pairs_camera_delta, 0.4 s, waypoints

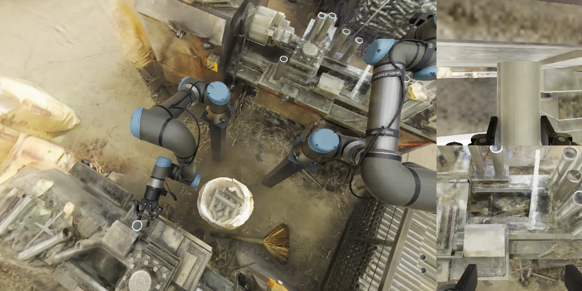R 720 -374 855, 23 -8 97, 88 45 -17, 88. L -355 367 950, -27 95 -14, 96 26 -10, 44. Camera 2007, 0 -34 -94

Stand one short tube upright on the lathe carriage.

L: position x=+0 y=+2 z=+4 grip=-40
